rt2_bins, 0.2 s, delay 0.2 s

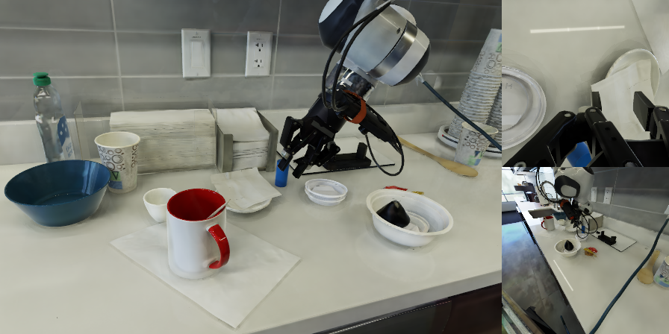R 622 17 87, 19 47 -86, 34 79 50, 34. Camera 213 495 401, 66 -60 -45, -64 -76 6

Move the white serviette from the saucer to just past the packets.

0 130 133 122 128 128 128 150
